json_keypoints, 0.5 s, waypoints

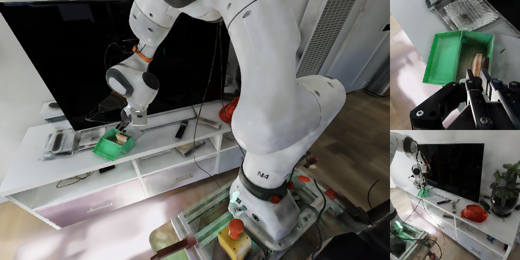R 570 286 344, 44 42 -79, 69 -73 -1, 16. Camera -129 297 898, 62 -38 -68, -52 -85 0
{"arm": {"points": [517.3, 235.4, 438.9, 557.3, 299.6, 344.0, 582.1, 273.2, 343.6]}}

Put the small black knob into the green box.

{"arm": {"points": [548.3, 260.4, 431.6, 591.6, 313.7, 332.6, 604.9, 298.8, 332.5]}}
